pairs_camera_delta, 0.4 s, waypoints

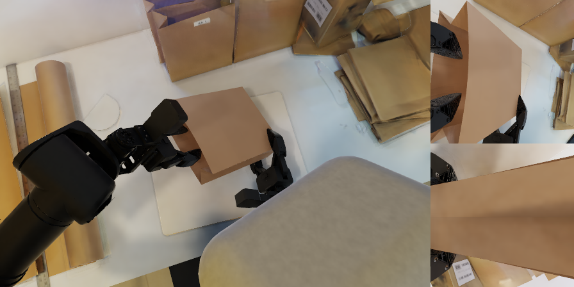R 131 -19 868, -17 -84 51, 49 -52 -70, 69. L -57 -6 734, 50 -11 86, 55 81 -22, 54. Camera 909, 0 -27 -96

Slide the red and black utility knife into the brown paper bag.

R: position x=+0 y=-1 z=+0 rotation rx=+0.1 ry=+0.0 rz=-0.1 grip=-41 | L: position x=-12 y=+4 z=-15 rotation rx=-0.3 ry=+0.4 rz=+0.5 grip=+1
